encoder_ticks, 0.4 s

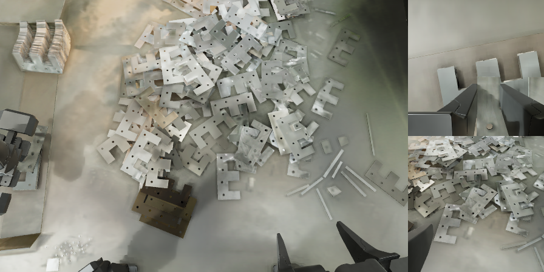R joints 6 7 47 -74 -4 -2, 105 -148 208, 81 16 -56, 18 -98 -2, 86. L joints 36 92 58 -44 -14 -43, 229 391 54, 2 32 -95, 99 -16 -3, 14. Camera 139 6 615, 27 -1 -96, 0 -100 1
2117,2131,2583,1205,2001,2029,86,2460,3089,2707,1549,1884,1558,14

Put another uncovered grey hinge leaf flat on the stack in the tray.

2117,2131,2583,1205,2001,2029,86,2519,3076,2613,1627,1867,1495,8
